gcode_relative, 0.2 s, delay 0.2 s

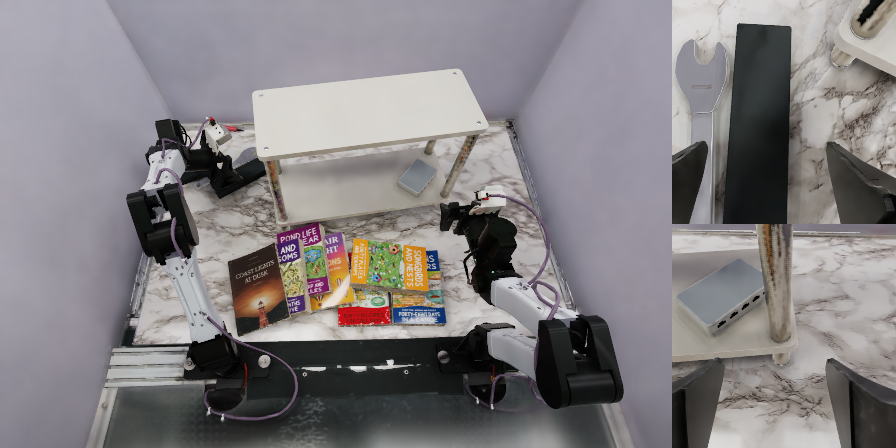R 345 -282 146, 99 7 -12, 7 -100 0, 78. L 531 332 85, 48 -71 -51, -81 -58 4, 86. Camera -146 52 945, 49 -2 -87, -3 -100 0

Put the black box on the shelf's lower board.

T1 G91 G1 X0.0 Y0.0 Z0.0 A0.0 B0.0 C0.0 S77.4
T2 G91 G1 X-0.4 Y0.5 Z-0.1 A0.2 B0.1 C0.3 S87.0
